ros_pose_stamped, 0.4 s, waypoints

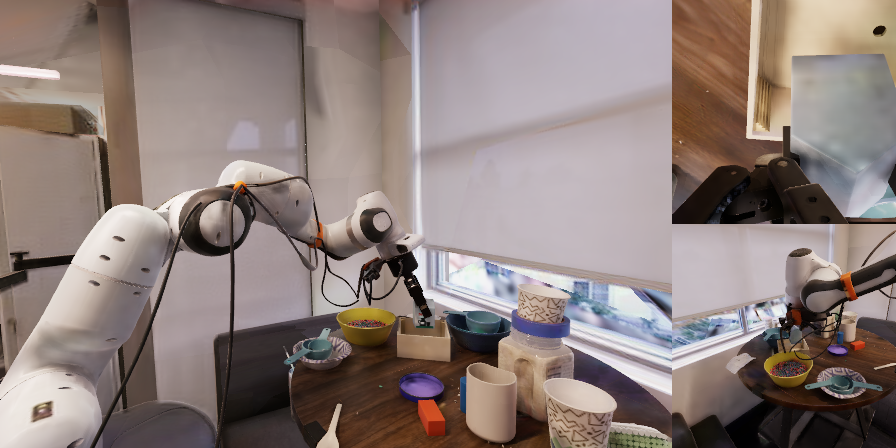R 758 120 114, 35 -24 -91, 56 83 -1, 45. Camera 172 -554 407, 43 90 -7, 90 -44 -2
pose: {position: {x: 0.7578, y: 0.1204, z: 0.1139}, orientation: {x: 0.282, y: 0.934, z: -0.068, w: 0.207}}
gripper: {position: 0.0450}

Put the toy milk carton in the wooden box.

pose: {position: {x: 0.7872, y: 0.1306, z: 0.1199}, orientation: {x: 0.322, y: 0.915, z: -0.083, w: 0.228}}
gripper: {position: 0.0056}
